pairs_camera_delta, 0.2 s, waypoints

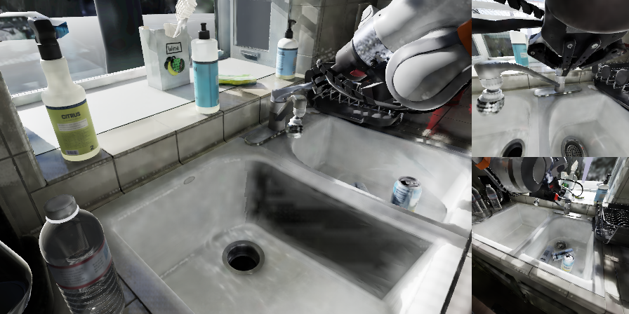R 186 -152 716, -41 30 86, 82 -30 49, 0. Camera 401, 0 -85 -52

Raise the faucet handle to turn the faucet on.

position x=-13 y=-38 z=+5 rotation rx=+0.0 ry=+0.0 rz=-0.2 grip=-1
